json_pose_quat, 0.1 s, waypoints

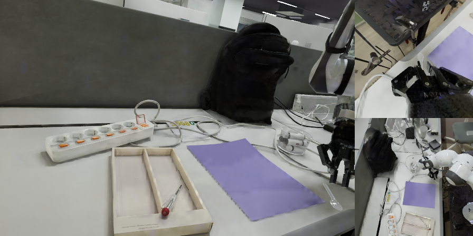R 299 -348 52, -40 42 -82, 73 68 0, 26. Camera 78 330 350, 80 -48 -36, -45 -88 18
{"arm": {"position": [0.299, -0.348, 0.052], "rotation": [0.278, -0.380, -0.874, -0.120], "gripper": 0.026}}

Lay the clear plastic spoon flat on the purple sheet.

{"arm": {"position": [0.300, -0.346, 0.038], "rotation": [0.274, -0.378, -0.876, -0.117]}}
